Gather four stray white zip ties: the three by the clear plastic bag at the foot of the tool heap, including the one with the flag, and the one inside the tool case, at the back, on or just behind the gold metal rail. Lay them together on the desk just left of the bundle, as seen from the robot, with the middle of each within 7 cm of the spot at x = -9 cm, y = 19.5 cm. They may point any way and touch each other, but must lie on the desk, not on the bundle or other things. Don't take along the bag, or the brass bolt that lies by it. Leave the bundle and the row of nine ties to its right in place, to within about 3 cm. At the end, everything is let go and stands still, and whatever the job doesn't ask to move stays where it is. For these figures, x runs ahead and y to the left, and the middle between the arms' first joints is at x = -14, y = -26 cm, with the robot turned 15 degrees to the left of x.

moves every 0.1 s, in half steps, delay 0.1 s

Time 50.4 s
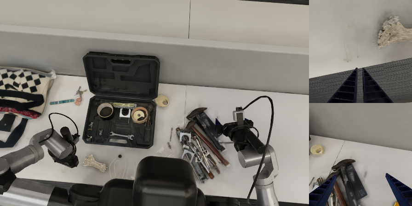C570 R588791337485562577599503517104e606758222 L402819287493599486593501463012e379707263

L588444533504506494500
L580450532504508496500
L572464530504506496500
L568476528504506496500
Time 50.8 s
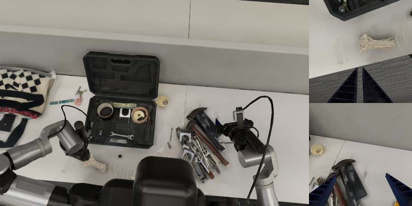C570 R588791337485562577599503517104e606758222 L419809293495599489591500460012e381709268

L566488525504506496500
L566496527504506496500
L564502523504504498500e521560538
L564506523504504498500e525562538
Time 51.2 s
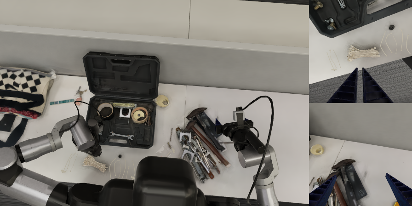C570 R588791337485562577599503517104e606758222 L432808299496600492590500456012e384717275

L567510513502504496500
L567510511504504498500
L566512499
L567510493502504498500
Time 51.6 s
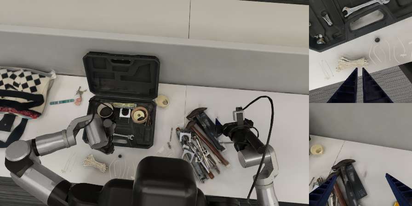C570 R588791337485562577599503517104e606758222 L446811300497600494589500455012e391728283

L565510489504506498500
L565510487504506498500
L567510485502506498500
L567510487502506498500
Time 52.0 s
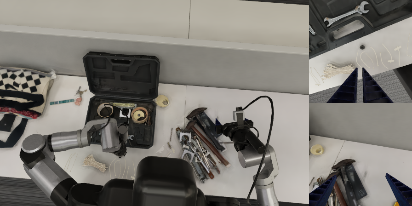C570 R588791337485562577599503517104e606758222 L460813298498600496588500452012e400736290

L565510489
L563510489502504498500e554512532
L563510489504504498500e554506532
L563510489504504498500
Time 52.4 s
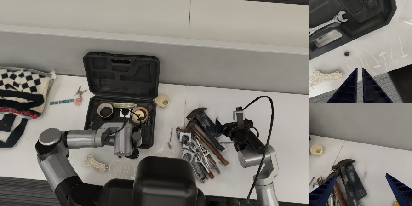C570 R588791337485562577599503517104e606758222 L476815296500600499586499450012e414742296

L565512487502506498500
L563512489502504500500
L563512489504504500500e564500525
L563510491504504498500e564494523
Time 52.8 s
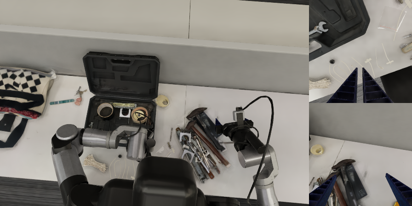C570 R588791337485562577599503517104e606758222 L488818293501600500585499447012e425745300

L563510491504506498500
L563512491
L563512489502504500500
L561512491504504500500e566496507
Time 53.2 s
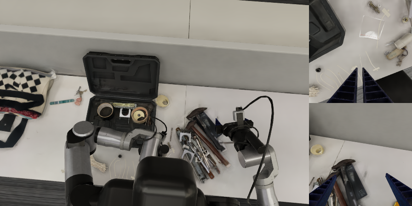C570 R588791337485562577599503517104e606758222 L502820291502600502583499445012e438746302

L535508495e539486509
L524516498
L530524496502502500500
L533524495
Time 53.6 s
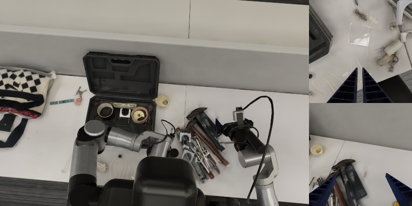C570 R588791337485562577599503517104e606758222 L510823290503600504582500443012e446746303

L514514499
L504516500
L502520500e504498500
L500522496e504498500
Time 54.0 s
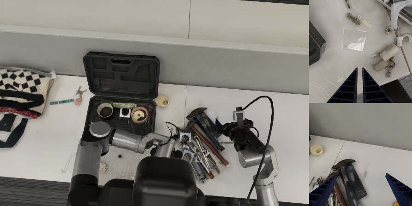C570 R588791337485562577599503517104e606758222 L512827289503600504582500443012e449747302

L500518500
L502514500
L500512498
L500512498
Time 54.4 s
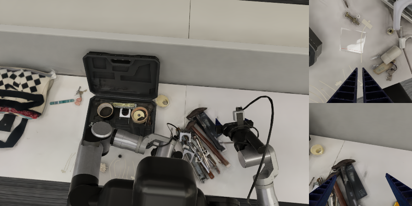C570 R588791337485562577599503517104e606758222 L513830290503600505582500443012e450748302

L500512498
L500512498
L500510498
L500504498
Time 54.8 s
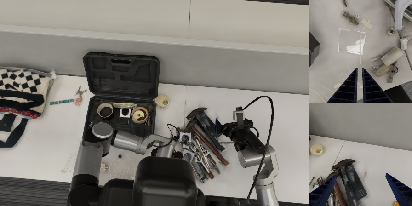C570 R588791337485562577599503517104e606758222 L513831289503600504582500443012e450749301

L498502500
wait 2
L498506498
L498510498
L500510500
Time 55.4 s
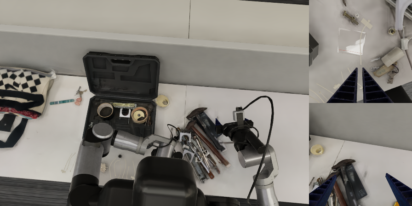C570 R588791337485562577599503517104e606758222 L513832289503600504582500443012e451749301

L500510498
L500510498
L500510498
L500510500
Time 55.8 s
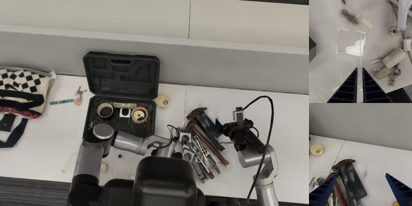C570 R588791337485562577599503517104e606758222 L513834289503600504582500443012e451750300

L500512498
L500512498
L500510498
L500510500
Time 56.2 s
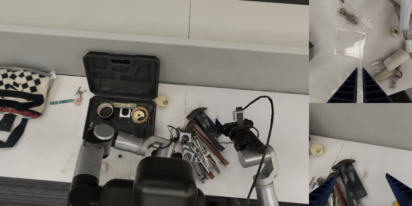C570 R588791337485562577599503517104e606758222 L513836289502600504582500443012e451751300

L500510498500498500500
L500510498
L500512498
L500510500
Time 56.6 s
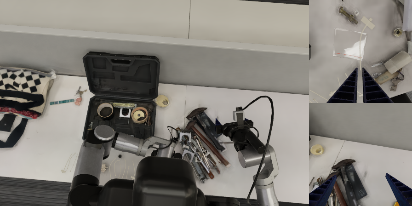C570 R588791337485562577599503517104e606758222 L513838289503600505583500444012e451752299

L500508500
L500508500
L500506498
L500506498
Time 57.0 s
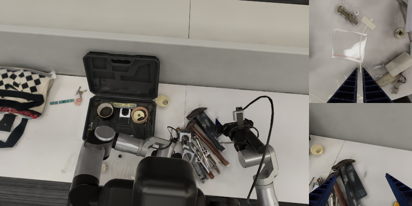C570 R588791337485562577599503517104e606758222 L513840289502600504583501444012e451752299

L500506500
L498506500
L500500500
hold
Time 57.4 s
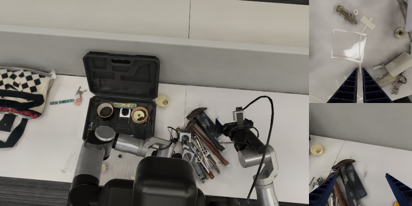C570 R588791337485562577599503517104e606758222 L513840289502600504583500444012e451752299

L500498500
L498496500
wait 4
L502498500500500500488
L502500500500500500488
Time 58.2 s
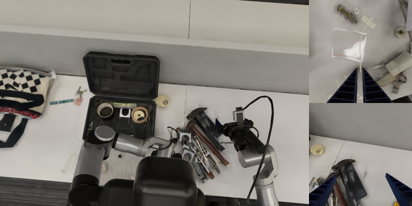C570 R588791337485562577599503517104e606758222 L513840289502600504583501444002e451752299

hold
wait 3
L500476500
L500454500
L502428502
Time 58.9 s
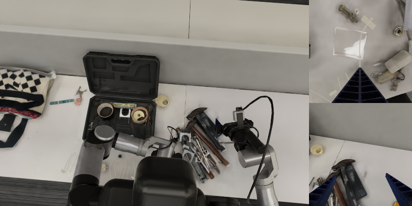C570 R588791337485562577599503517104e606758222 L513835289502600504583501444001e451750300

L502412500
L504444502
L502484502
hold
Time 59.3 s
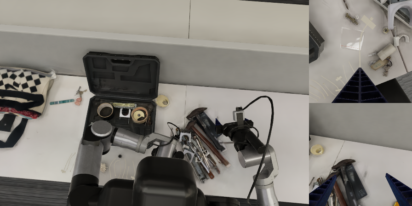C570 R588791337485562577599503517104e606758222 L513824289503600504583500444001e450745303

hold
hold
L470480504500498500500
L439462509500494500500
L423448514500490500500
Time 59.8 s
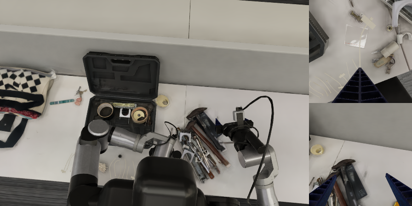C570 R588791337485562577599503517104e606758222 L506820290502600505584501446001e444743304

L419444512500490498500
L429452512500492498500
L437462509500494500500e434456501
L463478505e462464503
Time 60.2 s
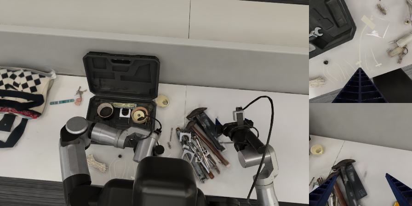C570 R588791337485562577599503517104e606758222 L491810293502600504588501452001e428736305

L461486507500498498500
L445486506500496498500
L435492511500492500500
L439498507500494500500
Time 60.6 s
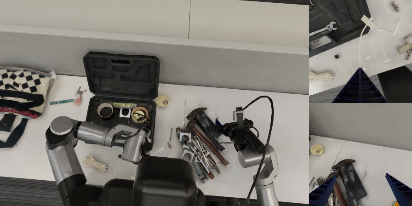C570 R588791337485562577599503517104e606758222 L480808295502600505589500455001e417730302

L437506509500494500500
L437510509500494498500
L435510511500492500500
L437510509500492500500
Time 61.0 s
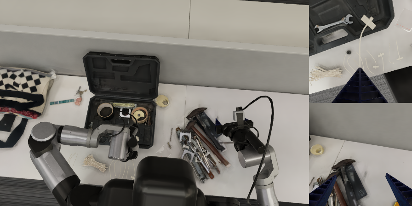C570 R588791337485562577599503517104e606758222 L465809297502600505592501460001e402726294

L437512509500494500500
L435512507500494500500
L435512505500492500500
L436512501500492500500
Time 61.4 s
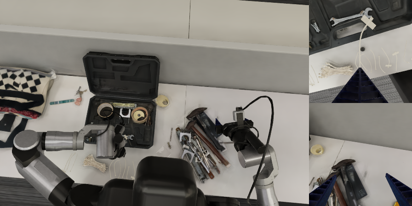C570 R588791337485562577599503517104e606758222 L453811299501600505593501464001e393721286

L434512497500494500500
L434512493500494500500e460476445
L433512487498492500500e464476445
L437512485500492500500
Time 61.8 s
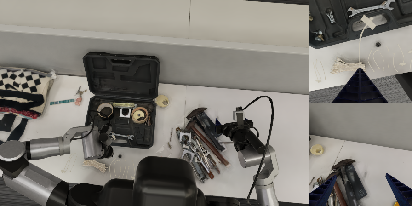C570 R588791337485562577599503517104e606758222 L439814298502600505595500468001e385714276

L435512483500492500500
L438512477498494500500
L436514471498492500500
L436514469500492500500
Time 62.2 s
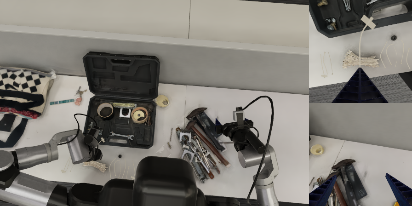C570 R588791337485562577599503517104e606758222 L427816294502600505596499473001e381707267

L436514467500492502500
L439512465498494502500
L439512465498494500500
L437512465500492502500
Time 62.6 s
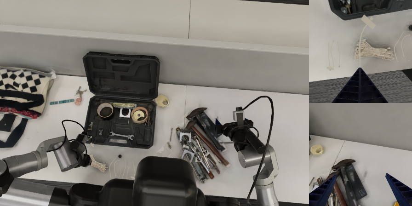C570 R588791337485562577599503517104e606758222 L414818288502600506597499477001e379699259

L437514463500492502500
L439514463498492500500
L442526467498494502500
L450540472498494502500
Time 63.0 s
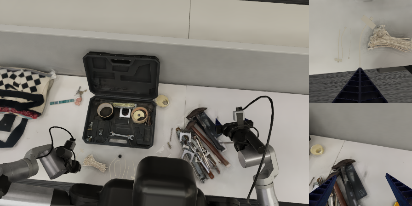C570 R588791337485562577599503517104e606758222 L402821281501600506598500482001e379695256

L472550480
L485548491
L496542496
L494524496
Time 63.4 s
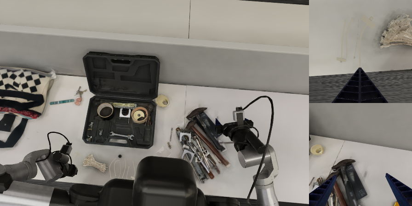C570 R588791337485562577599503517104e606758222 L399831279501600505599500483001e378700257

L496520496
L496522498
L498522496
L498518498
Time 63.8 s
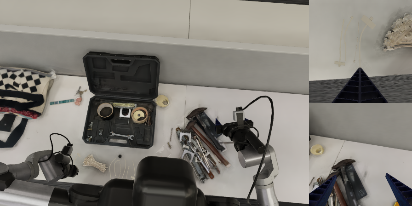C570 R588791337485562577599503517104e606758222 L398835279501600505599500483001e378704258

L498514498
L496512498
L496512496
L498512498
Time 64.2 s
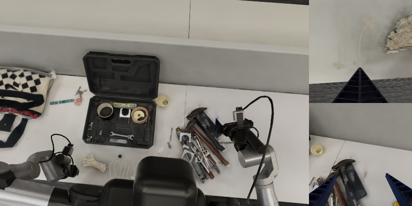C570 R588791337485562577599503517104e606758222 L398837279501600505599500483001e378706259

L498512498
L498510498
L498504496
hold
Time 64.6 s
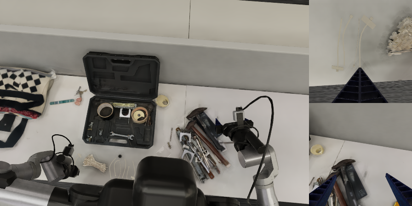C570 R588791337485562577599503517104e606758222 L398839279501600505599500483001e378708259

hold
hold
hold
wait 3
L500500500500500500514
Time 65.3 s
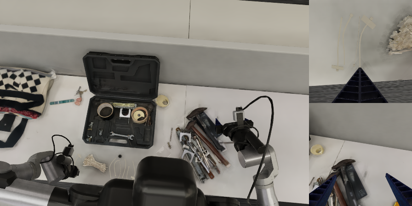C570 R588791337485562577599503517104e606758222 L398839279501600505599500483001e378708259

L500498500500500500512
L500482500500500500507
L502468500
L504444504
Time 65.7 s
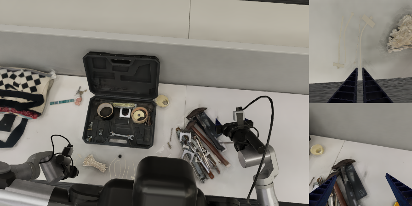C570 R588791337485562577599503517104e606758222 L398835278501600504599500484012e378703258

L504426506
L504418506
L504418504
L504452506
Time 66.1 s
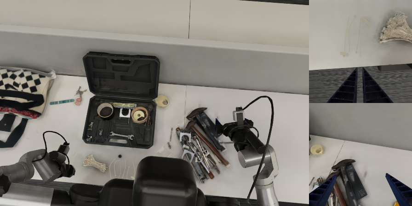C570 R588791337485562577599503517104e606758222 L398819278501600504599500484012e380692254

L504488506
L506500502
L504500502
L502500504
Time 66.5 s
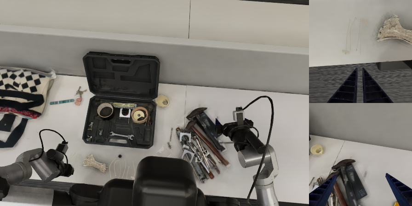C570 R588791337485562577599503517104e606758222 L398818278501600505599500484012e381688253

L502500504
hold
hold
hold
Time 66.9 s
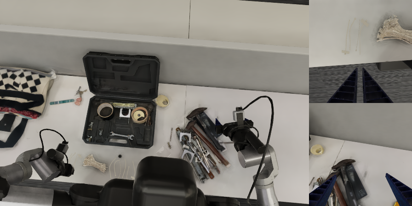C570 R588791337485562577599503517104e606758222 L398818278501600505599500483012e381688253

hold
hold
hold
hold
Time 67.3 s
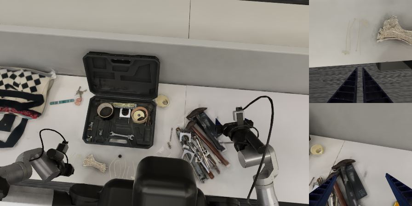C570 R588791337485562577599503517104e606758222 L398818279501600505599500483012e381688253

hold
hold
hold
hold
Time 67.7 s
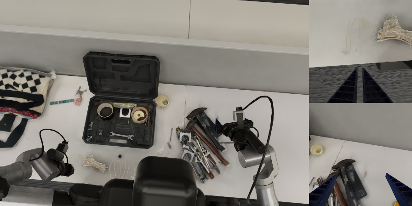C570 R588791337485562577599503517104e606758222 L398818279501600505599500483012e381688253

hold
hold
hold
hold
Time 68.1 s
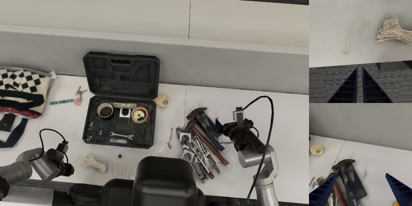C570 R588791337485562577599503517104e606758222 L398818279501600505599500483012e381688253

done
